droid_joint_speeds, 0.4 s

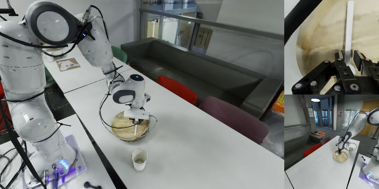R joints 6 15 -10 -147 12 162 -63, 442 -45 48, 0 0 -100, -74 67 0, 25. Camera 100 -527 747, 49 62 -62, 80 -61 2

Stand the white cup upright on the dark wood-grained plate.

[0.05, -0.27, -0.14, -0.04, -0.22, -0.23, 0.13, 0.66]
